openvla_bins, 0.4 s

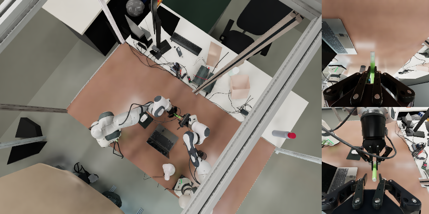R 193 112 1232, -47 -25 85, 58 -81 8, 42. L 154 83 1272, 52 44 73, 57 -82 7, 14. Camera 1528, 0 -9 -100

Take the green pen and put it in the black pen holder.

128 128 128 128 128 128 123 128 128 128 128 128 128 0
